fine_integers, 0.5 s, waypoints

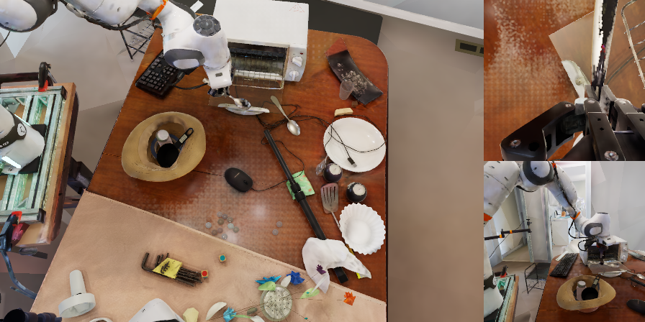R 663 179 114, 10 12 -99, 63 76 16, 11. Camera 660 -554 1078, 4 43 -90, 100 -8 0
66270,17920,11438,10434,28953,2325,1111

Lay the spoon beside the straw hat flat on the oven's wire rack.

73675,25501,11910,4035,29278,6720,14
